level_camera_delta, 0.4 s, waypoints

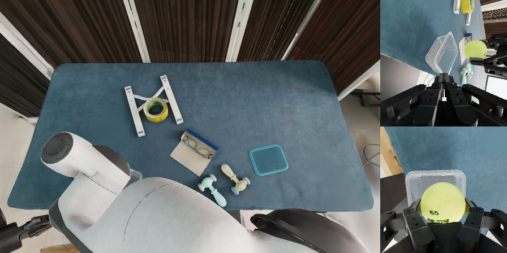R -264 720 118, 1 100 -2, 31 2 95, 61. L -415 721 -2, 73 53 44, 45 -85 28, 1. Camera 870, 0 92 39, 100 0 0

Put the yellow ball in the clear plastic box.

R505566481502498501460 L500500500500500500499
